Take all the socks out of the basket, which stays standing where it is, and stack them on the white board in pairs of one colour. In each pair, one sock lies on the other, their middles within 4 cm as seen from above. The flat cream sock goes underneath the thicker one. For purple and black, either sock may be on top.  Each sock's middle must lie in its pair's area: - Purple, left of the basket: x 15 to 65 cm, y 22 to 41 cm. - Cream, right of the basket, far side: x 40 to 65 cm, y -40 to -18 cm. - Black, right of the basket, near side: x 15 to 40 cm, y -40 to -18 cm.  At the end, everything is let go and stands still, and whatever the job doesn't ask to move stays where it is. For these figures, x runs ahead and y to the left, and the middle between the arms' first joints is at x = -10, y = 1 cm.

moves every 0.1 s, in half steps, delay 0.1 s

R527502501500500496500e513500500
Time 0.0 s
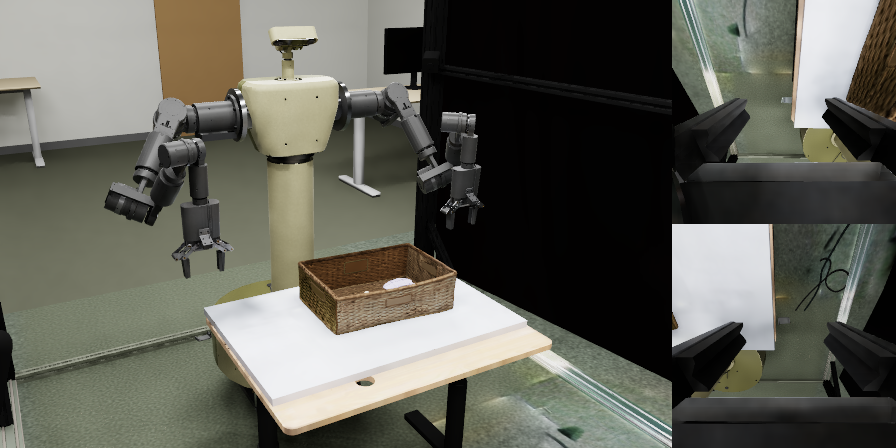C520 R413679634499600502413500452079e374640658 L602681733498600505413501451078e598645777

R594506498499500488500e545494497 L496504500
R678506506501500480500e588486497 L496504500
R741496524501500473500e621472499
R771486549499500472500e637460507
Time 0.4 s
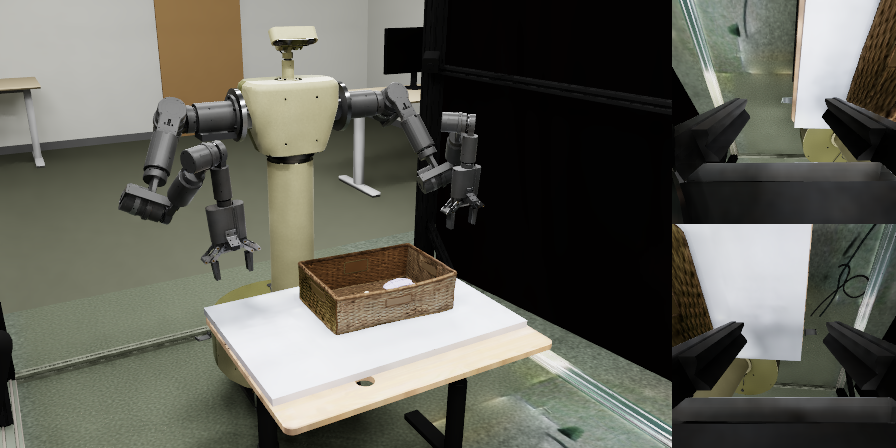C520 R440680637509599504412510453079e386638659 L602681733498600505413501451078e598645777

R767478570496500478500e637448514
R733474577493500483500e625440521
R677476567493498487500e595448521
R604484542493498492500e555466516
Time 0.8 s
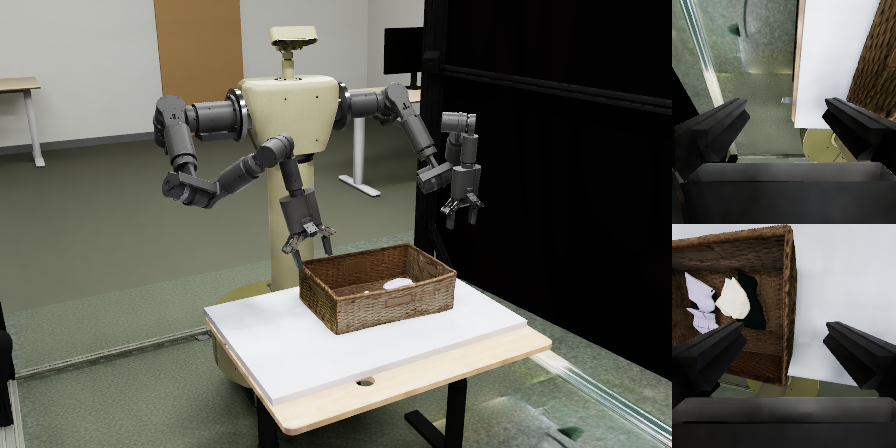C520 R495676654525597503414523454079e412628662 L602681733498600505413501451078e598645777

R538494514e520488506
R506498497
R499500493
R499500493
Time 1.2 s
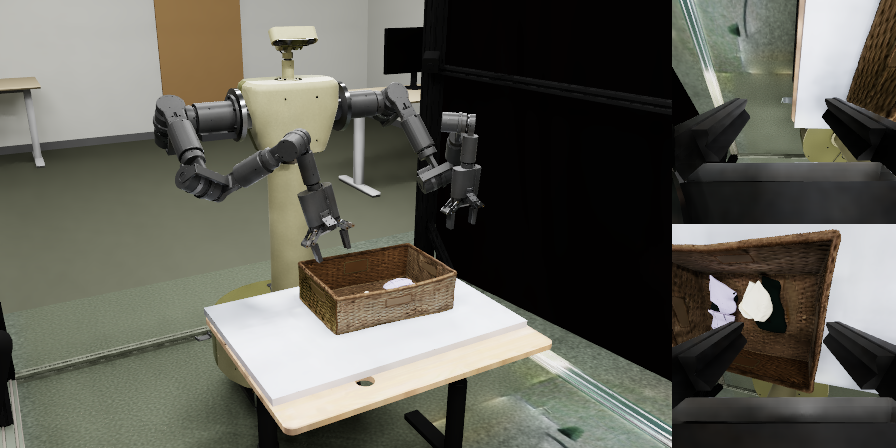C520 R500674656527596501415524453079e418625663 L602681733498600505413501451078e598645777

R499500493
R498500492
R498502495
hold
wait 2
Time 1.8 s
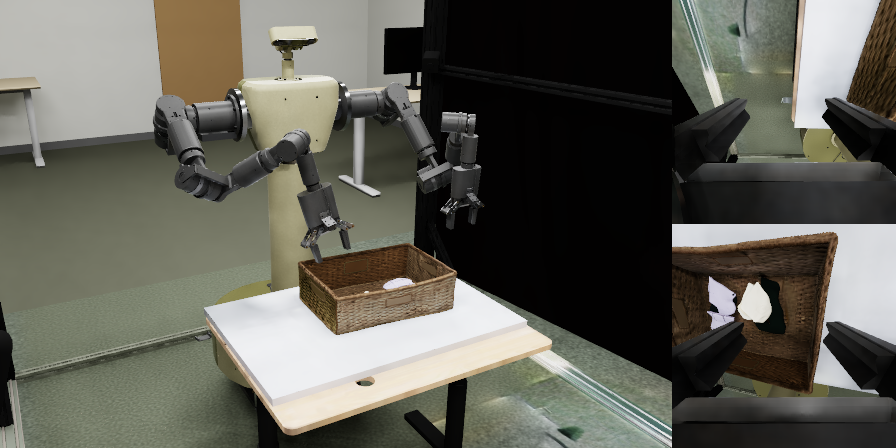C520 R500675656527596501415524453079e418625664 L602681733498600505413501451078e598645777

R515516501500506500500e510502507
R551554507495518502500e532506529
R586598512486528504500e558508553
R602618518478530502500e572508573
R599610519471526498500e570506578
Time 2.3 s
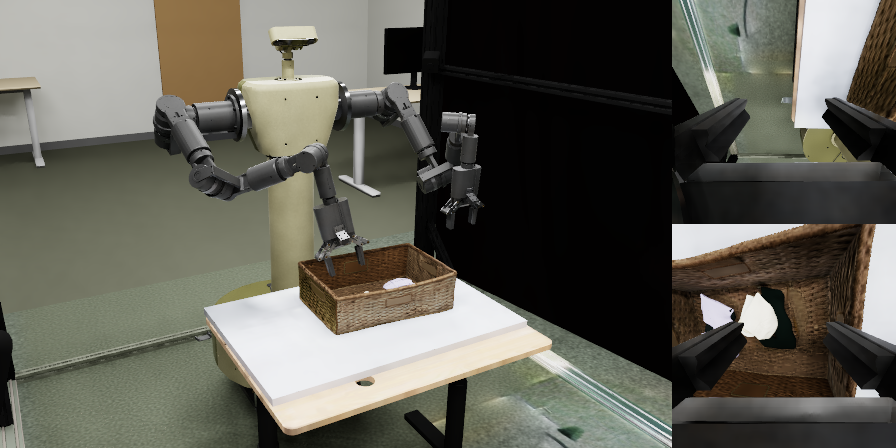C520 R515692656524596487407519469079e427626672 L602681733498600505413501451078e598645777

R582582516471516496500e557502571
R553544510480506496500e536500547
R522516505492500498500e513500518
R506502501
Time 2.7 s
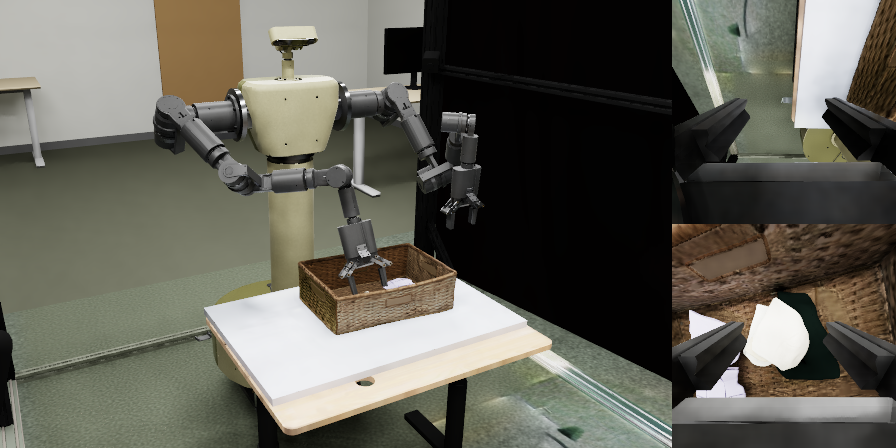C520 R527704659524593472405517474079e436627683 L602681733498600505413501451078e598645777

hold
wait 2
R501508498
R504514497
R505516496
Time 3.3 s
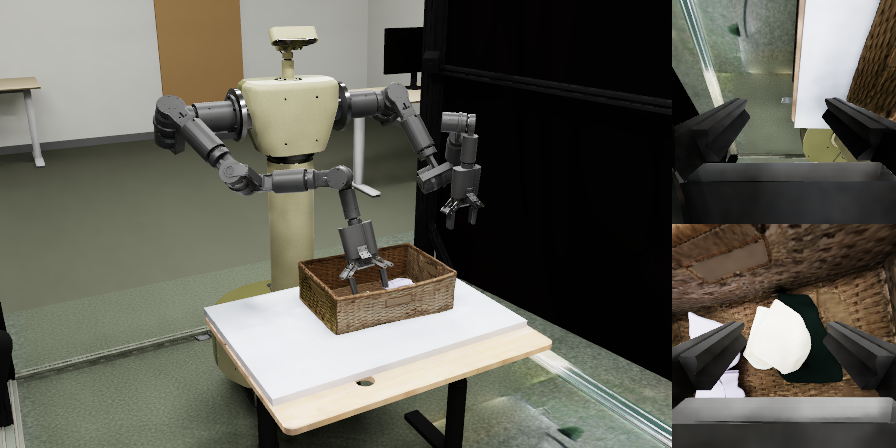C520 R527705658524593471405517474079e436627684 L602681733498600505413501451078e598645777

R505514496499502497500
R504514497
R503512499
R504510497
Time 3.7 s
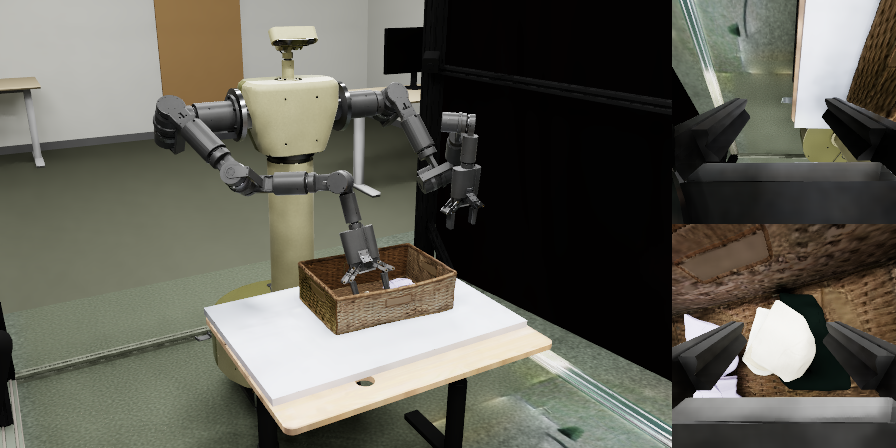C520 R528708657525592471405518475079e436627684 L602681733498600505413501451078e598645777

R504508497
R503508499
R503508499
R503506499
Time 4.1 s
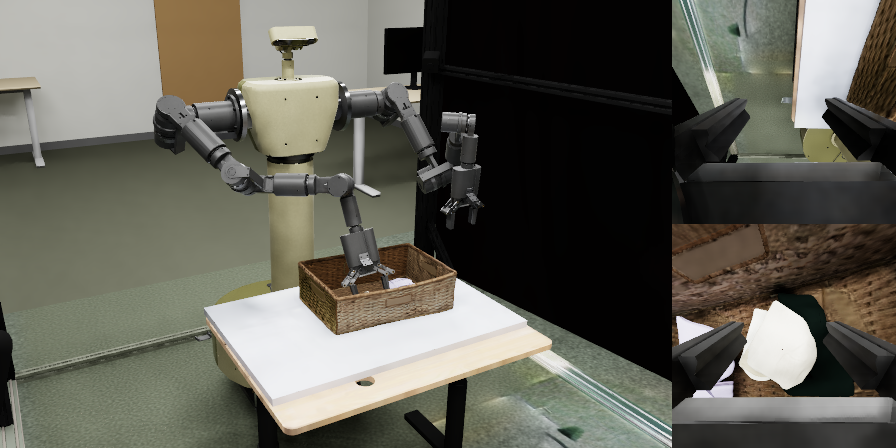C520 R528710657525592471405518475079e437627685 L602681733498600505413501451078e598645777

R503506499
R501506498
R501506498
R503504499
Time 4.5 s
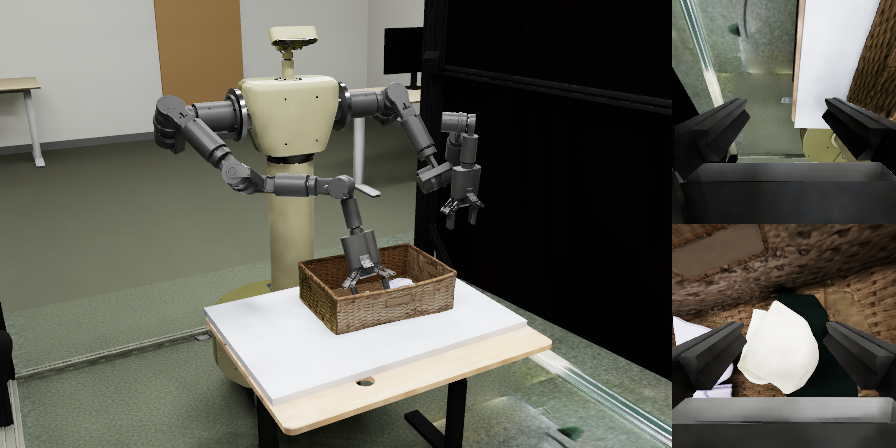C520 R529711656525592471405518475079e437627686 L602681733498600505413501451078e598645777

R502504501
R502504501
R501504498
R503504499
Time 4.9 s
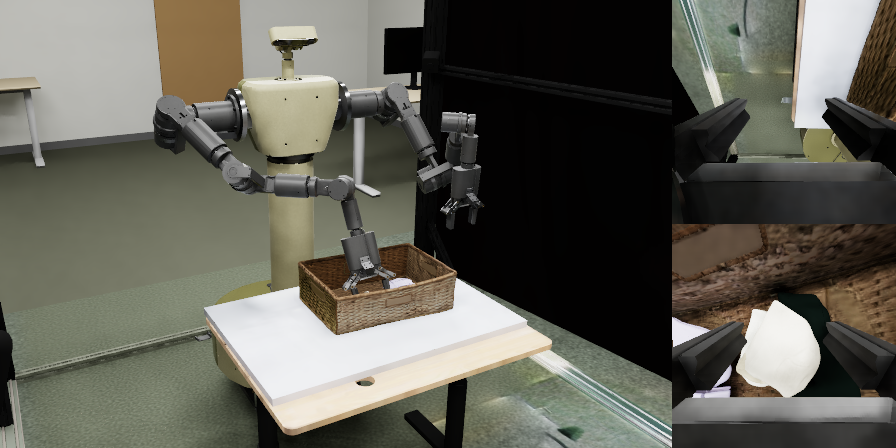C520 R529712656525592471405518475079e438627686 L602681733498600505413501451078e598645777

R503504499
R503504499
R501504498
R500504500
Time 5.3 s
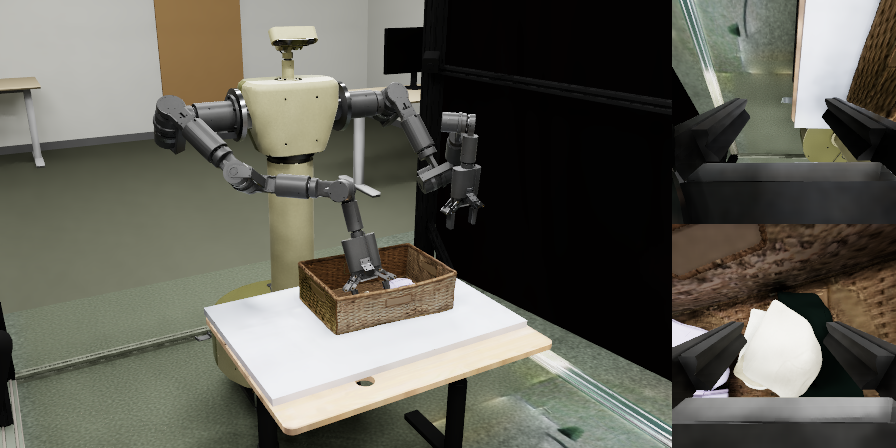C520 R529713656525592471405518475079e438627686 L602681733498600505413501451078e598645777

R500504500
R500502500500500500495
R502500501500500500495
R500500500500500500495
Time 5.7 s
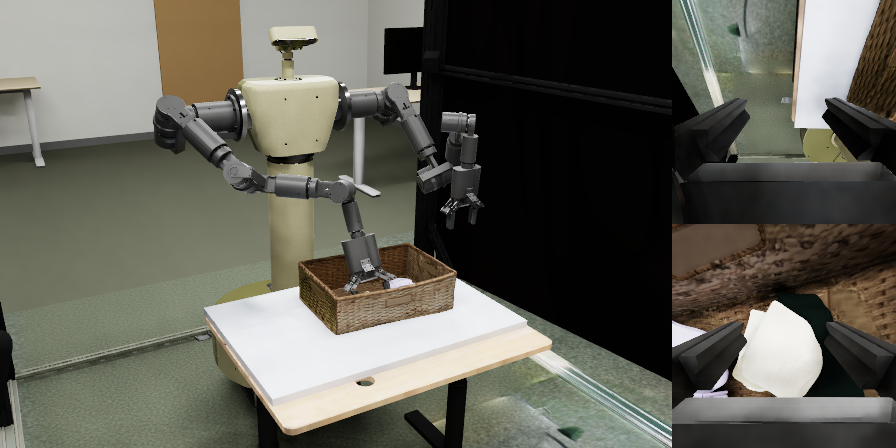C520 R530714656525592471405518475075e438627687 L602681733498600505413501451078e598645777

R500500500500500500495
R500500500500500500495
R502500501500500500495
R500500500500500500495
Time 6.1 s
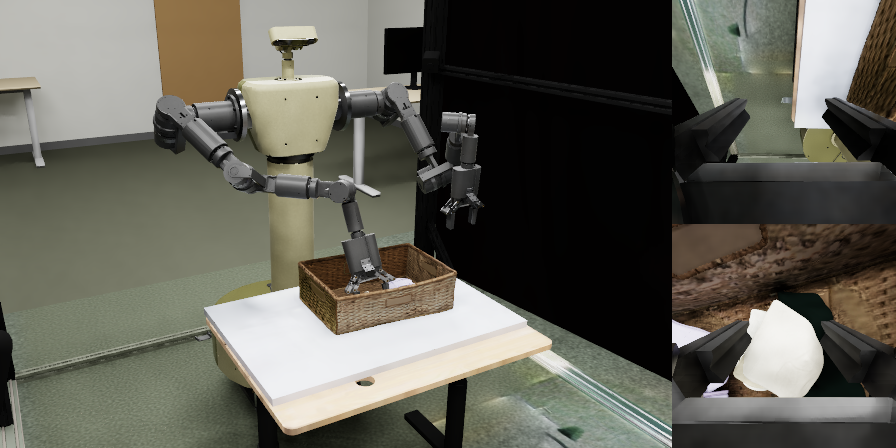C520 R530713656525592471405518475070e438627687 L602681733498600505413501451078e598645777

R500500500500500500495
R500500500500500500495
R500500500500500500495
R500500500500500500495
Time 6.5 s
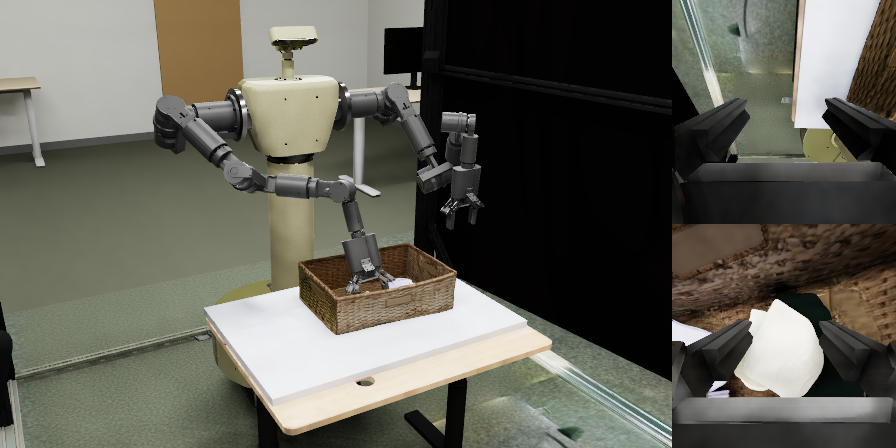C520 R530713656525592471405518475067e438627687 L602681733498600505413501451078e598645777

R500500500500500500495
R500500500500500500508
hold
hold
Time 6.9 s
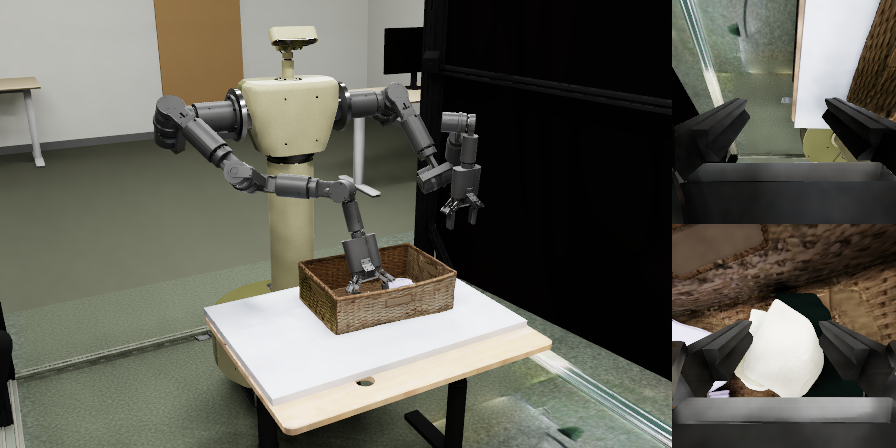C520 R530713656525592471405518475067e438627687 L602681733498600505413501451078e598645777

hold
R501482494499496502500e498494492
R502434483496484503500e494476469
R500384479492468507500e486456445
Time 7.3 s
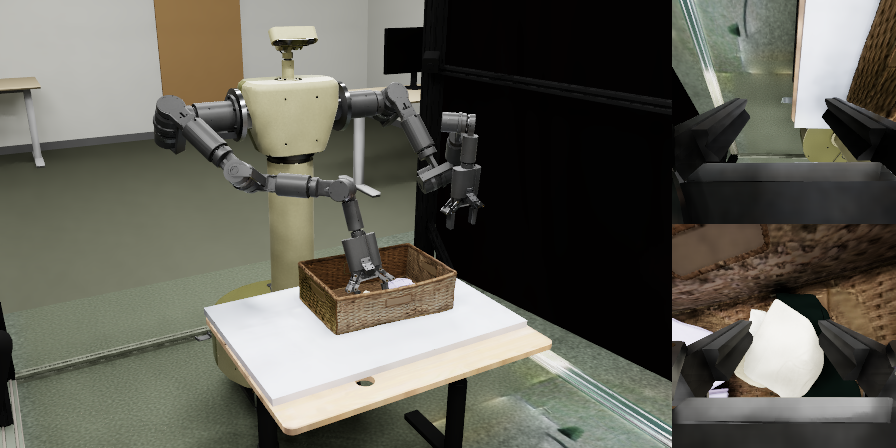C520 R530710656525592471406517471067e438625685 L602681733498600505413501451078e598645777

R484358483487456511500e481436433
R471360496487452516500e477430433
R458386502489456517500e479436446
R466428504492472511500e484458466
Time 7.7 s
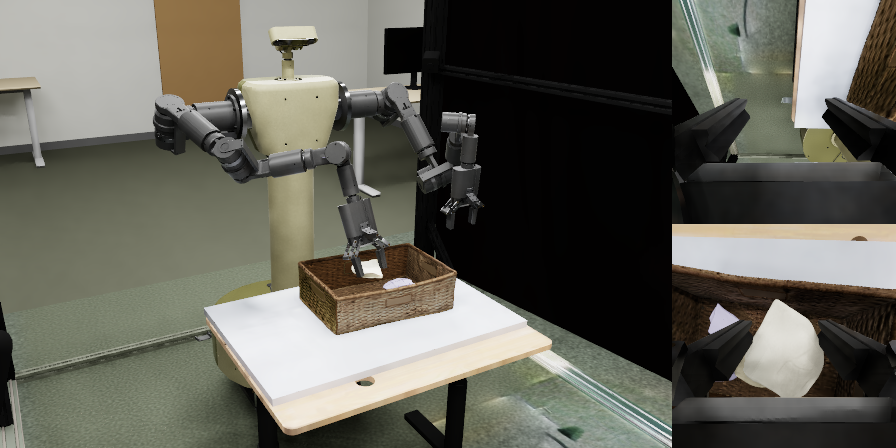C520 R526683654526592472419505442067e435614674 L602681733498600505413501451078e598645777

R484474500495490504500e493482487
R496494498
R500500500
hold
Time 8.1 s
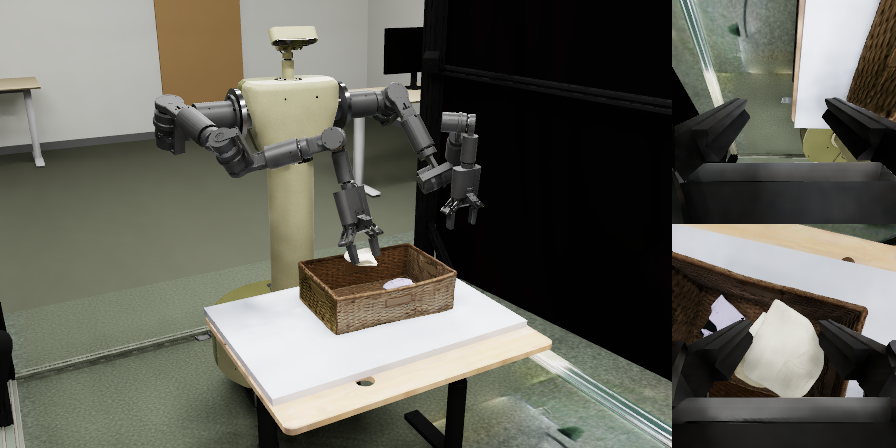C520 R523677654526592471424501435067e431609668 L602681733498600505413501451078e598645777

hold
R493504462503504499500e491498491
R470514369505516496500e466500466
R427524266505530491500e434502442
R382528215504536488500e416500432
R359526237501536489500e416498441
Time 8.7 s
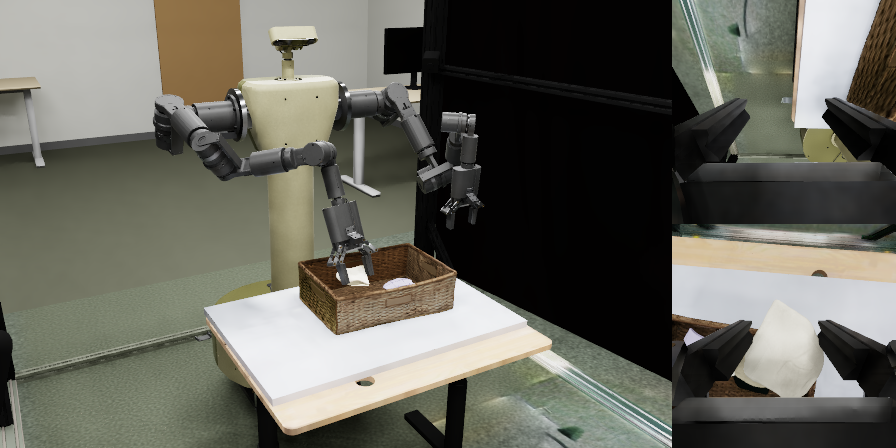C520 R510681613526592470415507448067e423609661 L602681733498600505413501451078e598645777

R389516325499526493500e441498462
R450506432499510497500e476500485
R490500488
hold
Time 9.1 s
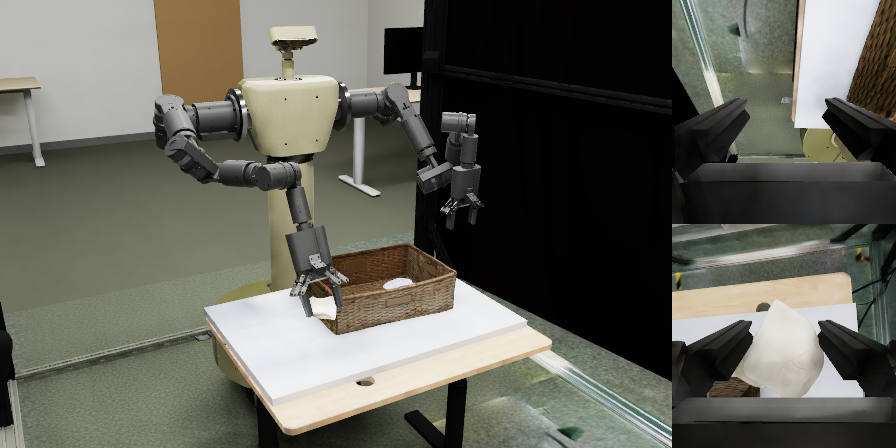C520 R495683590525591467410510458067e413609655 L602681733498600505413501451078e598645777

hold
hold
R494522490e497508501
R473572465499492502500e488526501
R443624445496488503500e474548502
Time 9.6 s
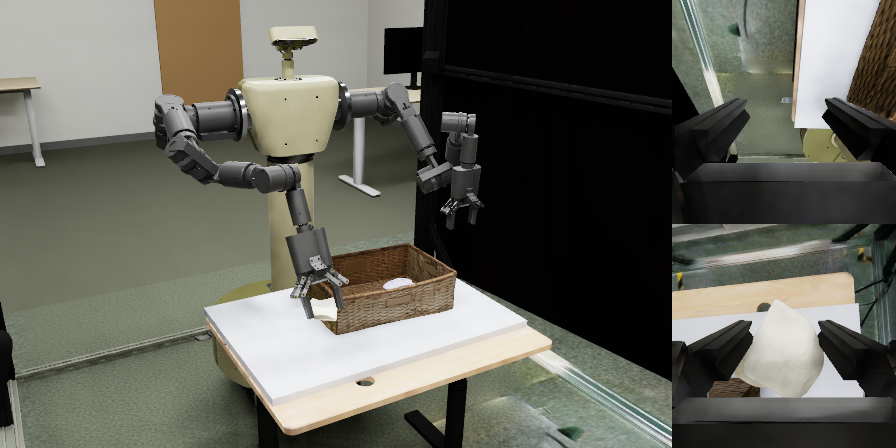C520 R494689588526591467411509455067e412612655 L602681733498600505413501451078e598645777

R416654437493488505500e463558501
R405646445492490507500e466554504
R428598466493496505500e476536503
R468540488e490516502
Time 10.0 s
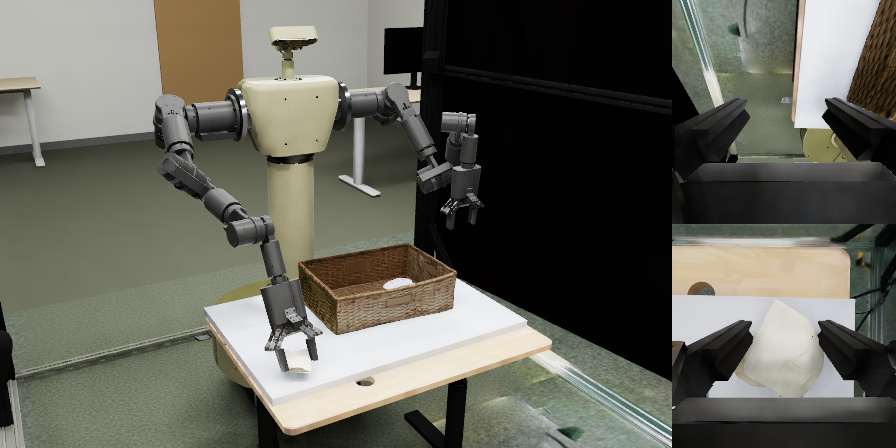C520 R476717577524590464414503449067e407620655 L602681733498600505413501451078e598645777

R495506497
hold
hold
hold
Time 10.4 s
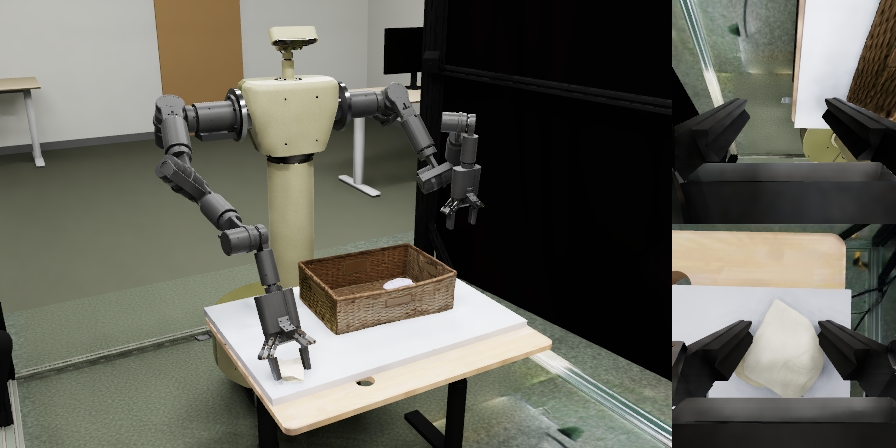C520 R476718576525590464414503449067e406622655 L602681733498600505413501451078e598645777

R500500500500500500514
R500500500500500500510
R500500500500500500509
hold
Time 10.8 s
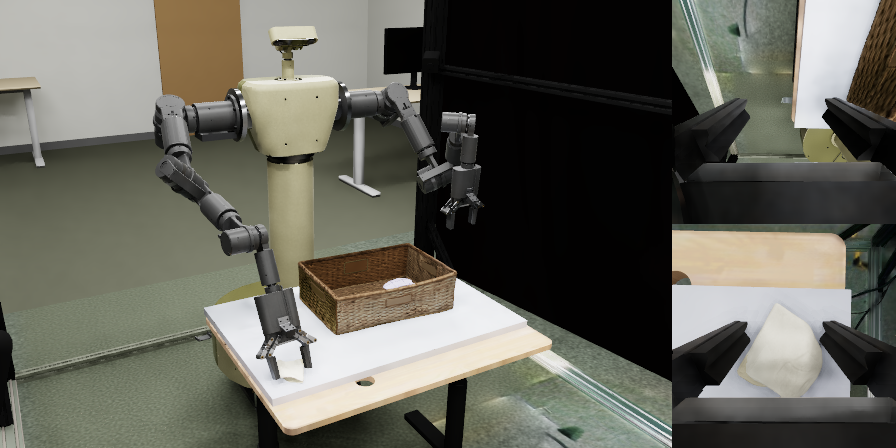C520 R476718576525590464414503449074e406622655 L602681733498600505413501451078e598645777

hold
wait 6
R499488502
R498476504
R495474504
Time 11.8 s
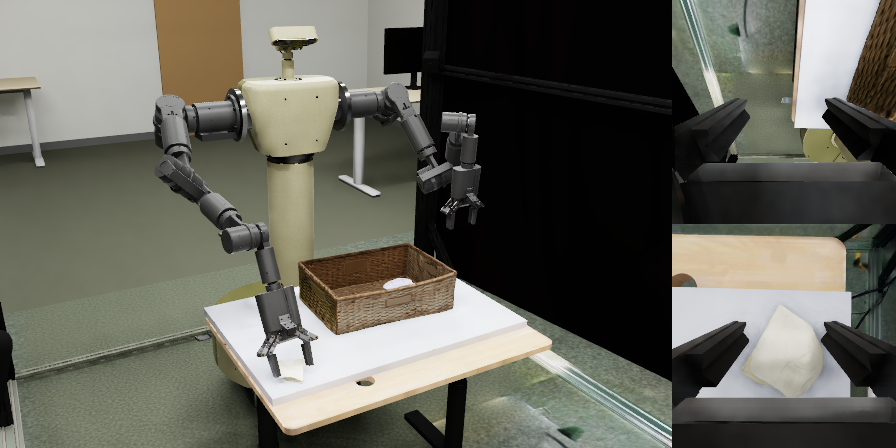C520 R476716577525590463414503449075e405622655 L602681733498600505413501451078e598645777

R494474503
R494474506
R495474504
R495476504502498501460
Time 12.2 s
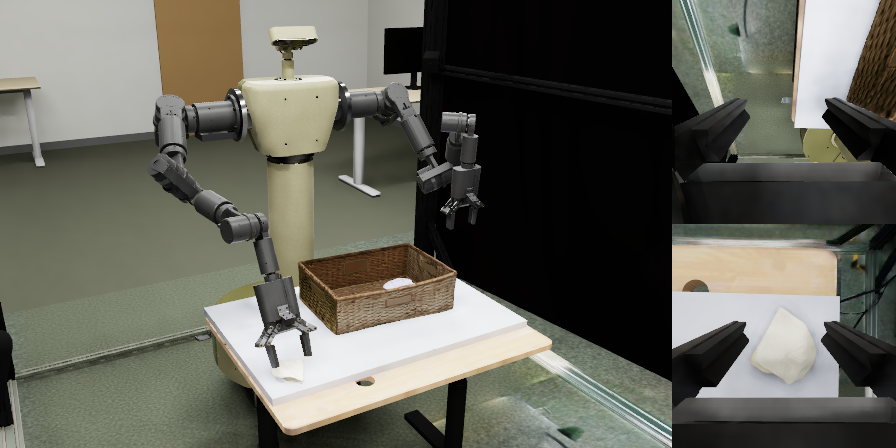C520 R476710578525590463414503449075e400622653 L602681733498600505413501451078e598645777

R495476504500500500460
R497486501500500500465
R498498499500500500485
hold
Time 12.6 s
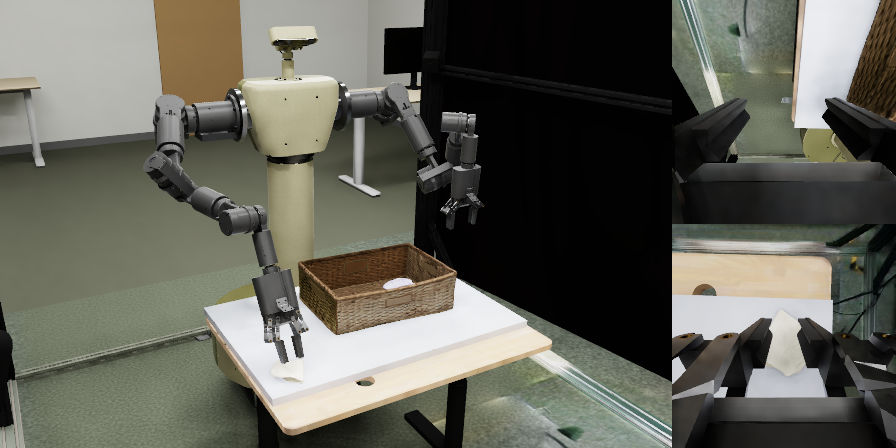C520 R475706578525590464414503448028e398621652 L602681733498600505413501451078e598645777

hold
hold
hold
L490498493e496498491
L462492469503496499500e481490463
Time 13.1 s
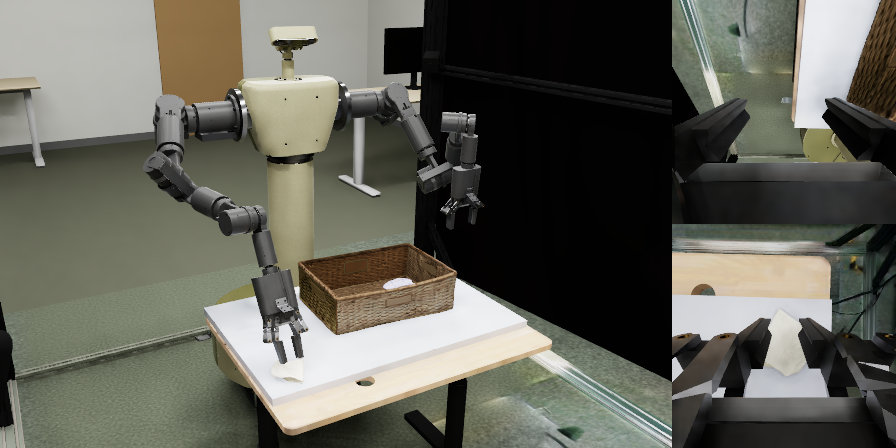C520 R475706578525590464414503448031e398621652 L601681733498600505413501451078e596644774

L428480439505490498500e462478430
L402466420506490494500e445464407
L391452415502490488500e433452401
L394442418500490482500e426444404
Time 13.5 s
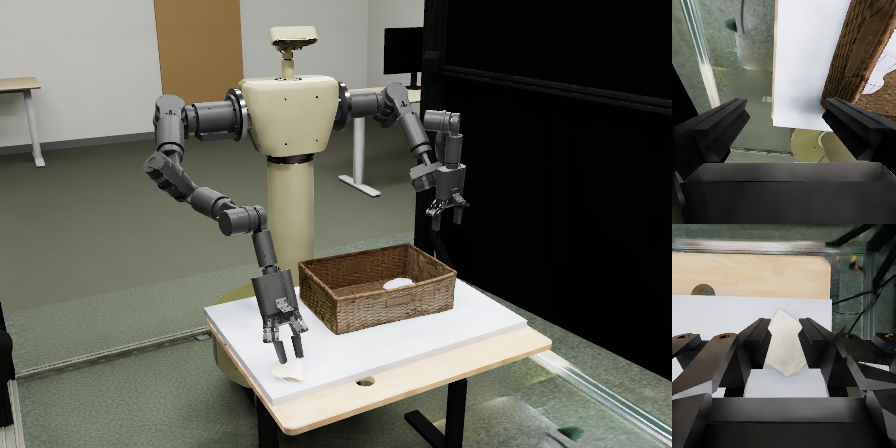C520 R475706578525590464414503448031e398621652 L583675718502600508418507443078e587638760

L406438430498490478500e427440416
L425444449497492480500e439446436
L453464468498496487500e462464464
L482484488e485486485
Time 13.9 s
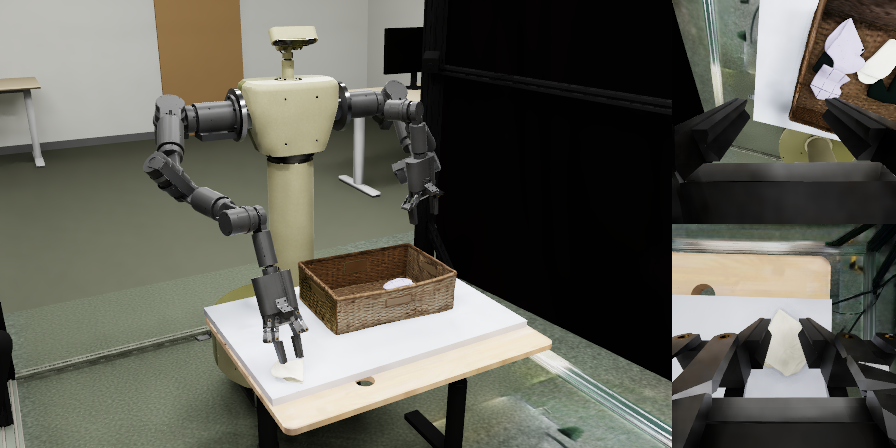C520 R475706578525590464414503448031e398621652 L568665708514599508423516438078e576629747

L496496498
hold
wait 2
L497504496499496502500e500502500
L490516485497484501500e496502500
